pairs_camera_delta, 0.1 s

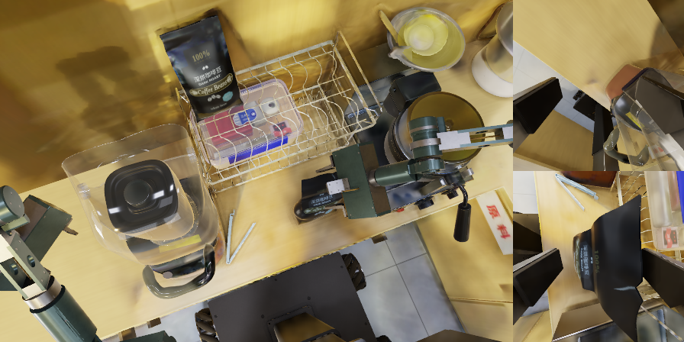R 168 41 893, -46 17 87, -23 -97 7, 80. L -396 157 745, -2 30 95, 48 -84 27, 80. Camera 1070, 0 -29 -96

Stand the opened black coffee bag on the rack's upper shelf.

R: position x=+1 y=+8 z=+10 rotation rx=+0.0 ry=-0.1 rz=+0.2 grip=-6
